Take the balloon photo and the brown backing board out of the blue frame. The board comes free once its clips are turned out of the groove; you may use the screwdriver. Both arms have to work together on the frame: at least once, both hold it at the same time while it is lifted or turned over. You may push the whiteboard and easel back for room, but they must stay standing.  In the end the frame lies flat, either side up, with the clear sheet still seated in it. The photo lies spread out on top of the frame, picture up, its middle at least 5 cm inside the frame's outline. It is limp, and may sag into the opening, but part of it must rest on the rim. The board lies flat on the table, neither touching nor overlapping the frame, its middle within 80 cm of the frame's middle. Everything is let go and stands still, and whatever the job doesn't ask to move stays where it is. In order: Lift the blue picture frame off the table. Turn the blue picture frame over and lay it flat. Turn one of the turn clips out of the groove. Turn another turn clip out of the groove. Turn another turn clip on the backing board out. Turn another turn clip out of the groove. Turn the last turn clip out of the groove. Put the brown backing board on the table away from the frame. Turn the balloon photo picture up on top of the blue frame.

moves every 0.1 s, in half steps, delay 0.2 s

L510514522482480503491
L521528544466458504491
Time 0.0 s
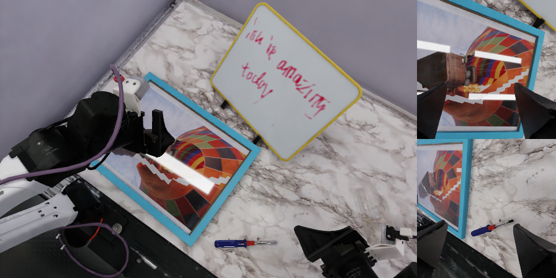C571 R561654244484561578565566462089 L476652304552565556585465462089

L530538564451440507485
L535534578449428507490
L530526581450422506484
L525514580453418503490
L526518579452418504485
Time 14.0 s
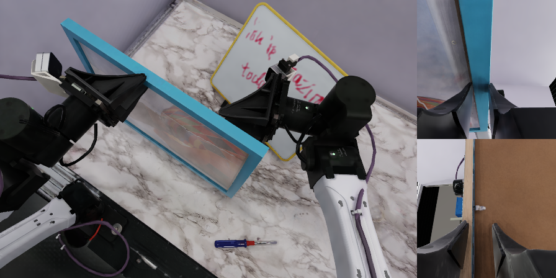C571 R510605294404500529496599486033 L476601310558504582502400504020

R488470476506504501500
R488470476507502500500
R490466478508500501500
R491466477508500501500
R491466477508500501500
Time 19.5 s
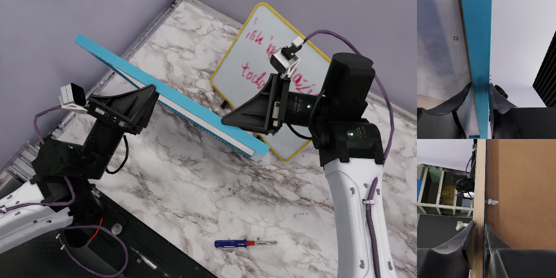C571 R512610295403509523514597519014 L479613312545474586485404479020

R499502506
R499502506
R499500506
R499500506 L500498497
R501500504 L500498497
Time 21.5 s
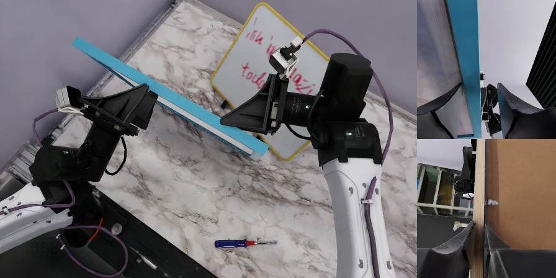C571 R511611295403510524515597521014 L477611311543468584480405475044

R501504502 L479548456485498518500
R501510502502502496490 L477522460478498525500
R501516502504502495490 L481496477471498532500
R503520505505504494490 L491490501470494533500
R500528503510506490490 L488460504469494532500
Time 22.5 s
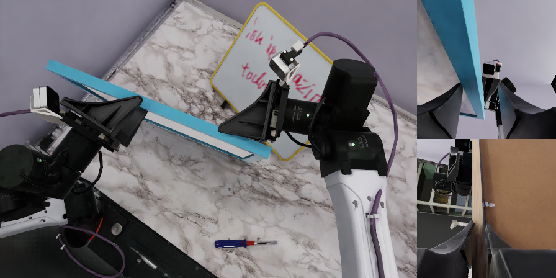C571 R510608290403510524516595526016 L475606301551496586503400494046

R469572487516506481490 L451416517492478503500
R464586484518506477490 L448436537505472507500
R458600475521506473490 L452446553511468516500
R455610470522504472490 L450446564517464527500
R459622465519504472490 L450448562521466537495
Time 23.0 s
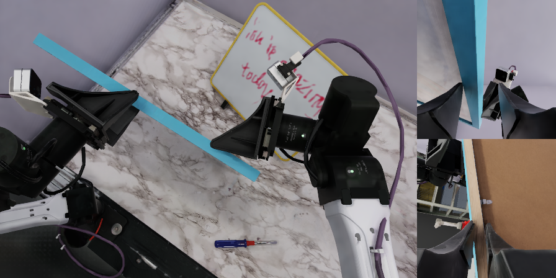C571 R506607283405512528523589540016 L474600301551512585520402502047

R463628465519504472490 L451454559521468541495
R466632465518504470490 L457474557519472552495
R463616458521500473490 L468530559507476576500
R458572444531492478490 L484584565494478597500
R454524437550486484490 L491608567484480606500
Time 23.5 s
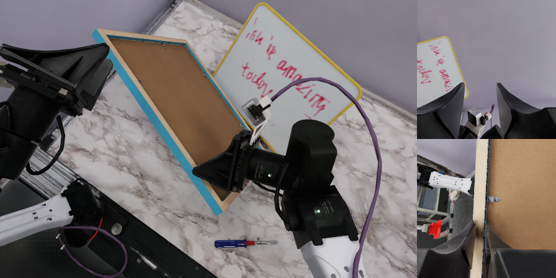C571 R499627275411526537542578547015 L466580309536496593522403487041

R457496445558486489490 L489610561482486607500
R456496450561484489490 L479602554481488606500
R451498458564482490490 L474604550478490605500
R450500464566482493490 L473610548475490608500
R452500470569480494490 L472612547472492607500
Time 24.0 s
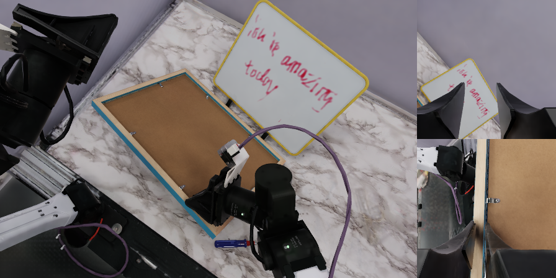C571 R494647262417539540556564553014 L467579321527499596555418484041

R451496476570480495490 L468612545471494605500
R449492482571480497490 L463632531468498605495
R449490487572478498490 L460654516464502606495
R453464499564478504490 L461650500463502587495
R453460503562478505490 L462660498460502586500
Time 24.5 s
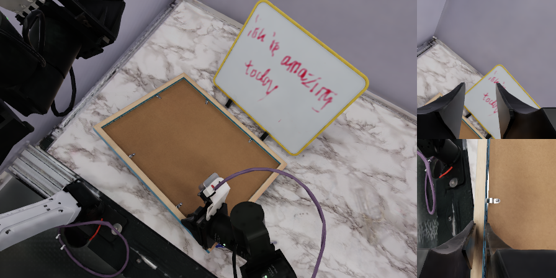C571 R490664253423545546563543564014 L467581331523505597581444483038

R455438512555478513490 L463654496459498575500
R456432514549478514490 L465646495458496566500
R452446509550478512490 L459652494459498570500
R452444509545478512490 L461646493460496565500
R456446507541478513490 L461642493459496560500
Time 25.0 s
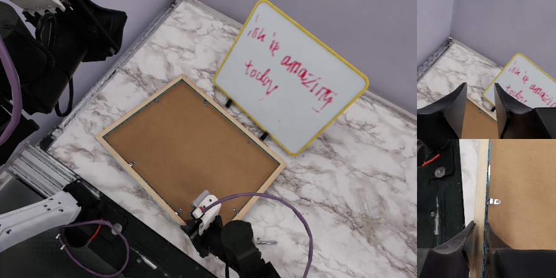C571 R489670251425544550565529570014 L466586331525509596590462480035

R455460505542476512490 L457650491458498569500
R454456508540476511490 L459642490459498563500
R456456507538478512490 L459640490459496560500
R452466504540476509490 L456652489458498569500
R452460504538476512490 L456644489459498563500
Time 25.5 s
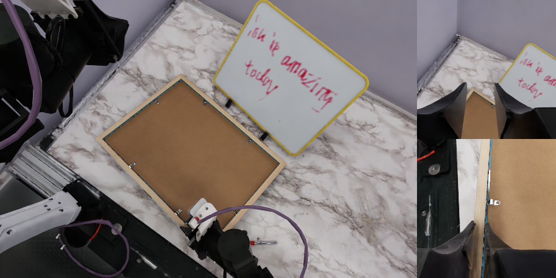C571 R489673250427542553565521573014 L466591332526514595594474478035

R453458506535476512490 L456640489458496559500
R452468504537476511490 L454648486458500566500
R452462504534476513490 L455640485459498560500
R452460504532476511490 L455638485460496557500
R450470501532474511490 L452644484458500566500
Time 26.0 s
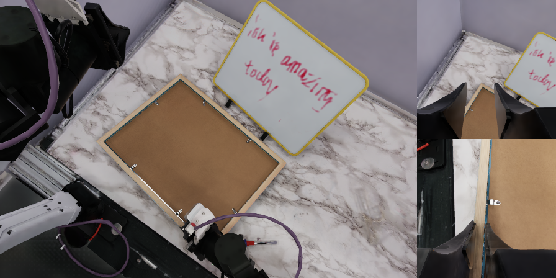C571 R489677249428542555565515574014 L465596333527518594596486475035

R450464501532474511490 L451636483459498560500
R451464500531474513490 L453634482460496557500
R452470497528474512490 L451640483458498561500
R451478496527474511490 L450646481457502567500
R452476497527474511490 L450644481456500563500
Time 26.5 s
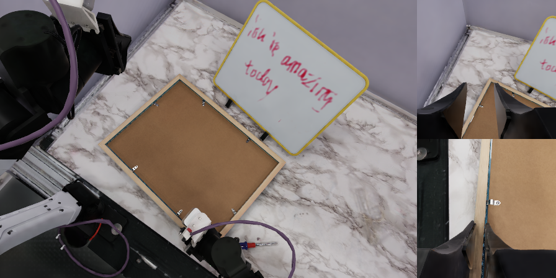C571 R488682249429542556565510575014 L465600333528522593596496472035

R452466497524474513490 L452636480457498557500
R452468494521474512490 L453634479457498557500
R454474493520474511490 L452634477458498556500
R453482492520474511490 L451642478456498560500
R454482490519474509490 L451636478456496555500
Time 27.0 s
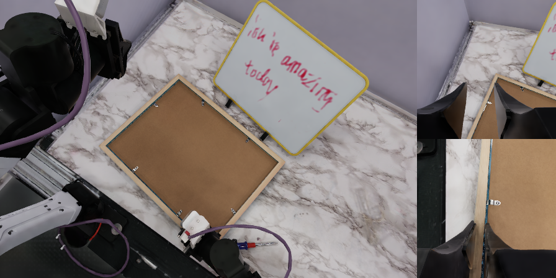C571 R488684249429541557565506576014 L464604334529526592595506469035

R458488488517474507490 L448632478457496554500
R462494485513474505490 L448630478457498554500
R464500484512474504490 L447634476457498557500
R465506481511474502490 L448634475457500557500
R466512480510474500490 L449634472455500558500
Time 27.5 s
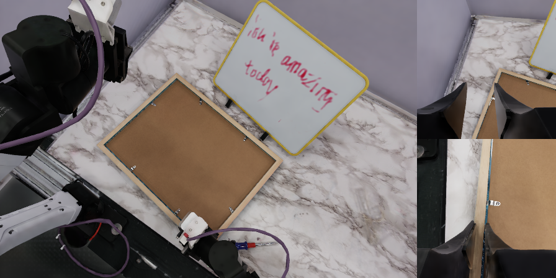C571 R487684250428538558564504576014 L464608334529529591593514466035

R467516477509474499490 L449634472456498555500
R470516477506476498490 L449626472458496551500
R473516475503476498490 L448622471457494547500
R473516472502476496490 L448616471458494544500
R473516472500476497490 L448612471459492543500
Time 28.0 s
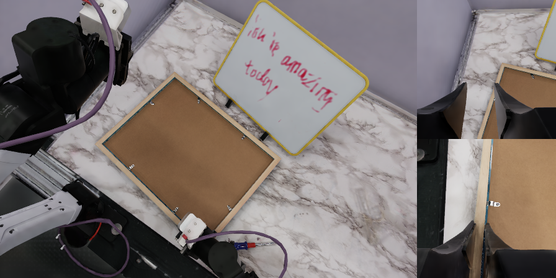C571 R486684251427535559564502577014 L464611335530533590590521463035

R473516472500476497490 L448612471459492543500
R473516472500476497490 L449612469459492543500
R476516473500478497490 L452608470460492540500
R479516473499478498490 L455590468465492534500
R481516472494480499490 L460568467470494526500
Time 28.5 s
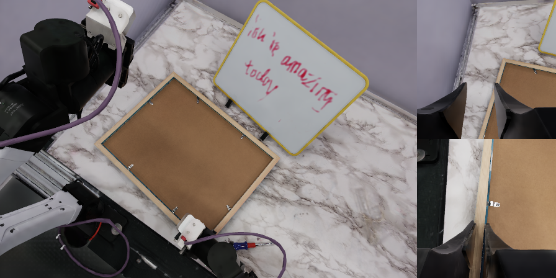C571 R485684251427534559563500578014 L463615335528538588589525462035

R481516472494480499490 L465550468475496520500
R483516473492482499490 L472540471480498517500
R483516473492484499490 L480532475482500513500
R483516473492484499490 L487526478487500509500
R486516473490484500490 L490518482490500507500
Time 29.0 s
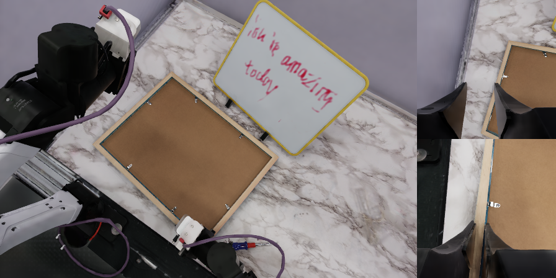C571 R484684251426533559561498579014 L459623333521548585587530462035

R486516473490484500490 L494510487493500505500
R486516473490484500490 L499504491
R487516475490486500490 L502500496
R488516476488488501490 L504496499
R490516478488490501490 L504494502
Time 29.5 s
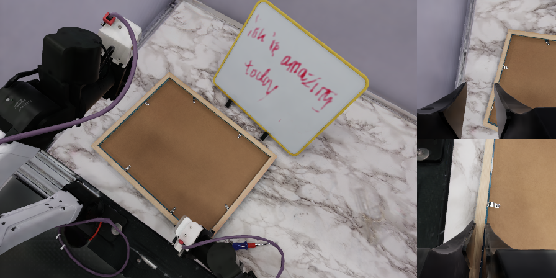C571 R484684251425533557560497580014 L457626331518554582586532460035

R490516478488490501490 L504492502
R491514480488492501490 L503492500
R493516480487492499490 L503494500
R492516481488492501490 L504494502
R492516481487492499490 L504494502
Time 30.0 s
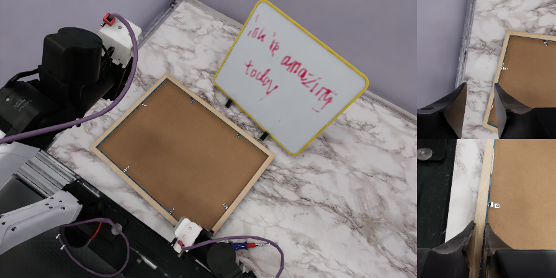C571 R483684250424532556558496581014 L457626331518554582586532461035

R492514481488494501490 L503494500
R495516482487494499490 L503494500
R496514483490496500490 L503494500
R496514483490496500490 L501494502
R499514484490496500490 L501494502
R499514484490496500490 L502494503
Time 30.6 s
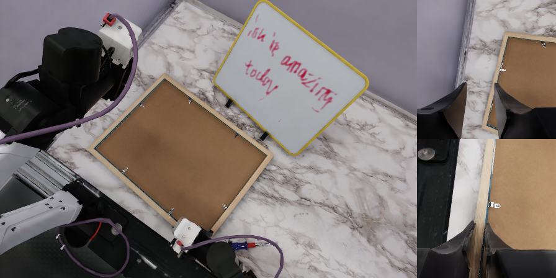C571 R483684250423532555557497582014 L457626331518554582586532460035

R500514486490498500490 L502496503
R500514486490498500490 L501496502
R500514486490498500490 L501496502
R500514486490498500490
R500514486490498500490
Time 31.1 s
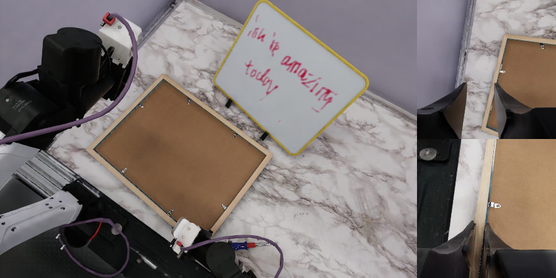C571 R483684249422532554556497583014 L457626331518554582586532460035

R501514484490496500490
R503514481490492500490
R504512478490490500490
R507512478490488497490
R510512479490488497490
R513510481492488499490
R515510482492490499490
